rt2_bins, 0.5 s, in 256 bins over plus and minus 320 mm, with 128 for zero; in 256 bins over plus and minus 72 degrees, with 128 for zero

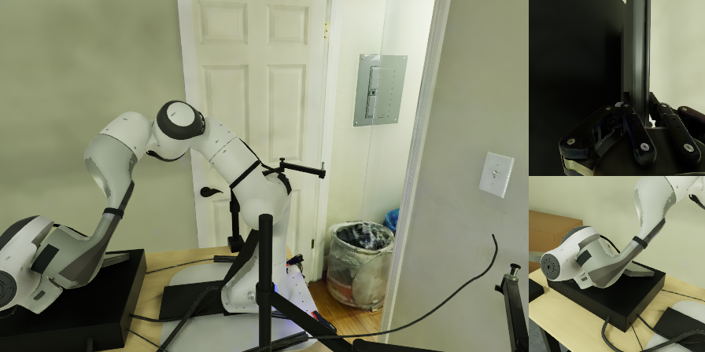R -16 635 115, 85 26 -46, 48 -4 87, 23. Camera -817 159 643, 92 -16 -35, -17 -98 0

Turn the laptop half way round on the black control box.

0 125 129 125 129 125 128 238
